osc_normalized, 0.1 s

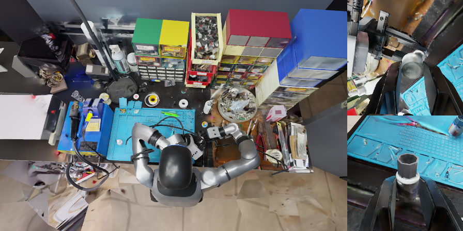R 216 -125 48, -22 80 -55, 95 30 7, 23. L 186 -95 120, 21 -62 -76, -51 60 -62, 23. Camera -30 11 1007, 36 2 -93, 5 -100 0

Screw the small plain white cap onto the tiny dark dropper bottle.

[-0.004, -0.008, 0.002, -0.035, 0.007, 0.051, 0.82, 0.001, -0.026, -0.026, 0.055, 0.006, 0.004, 0.83]
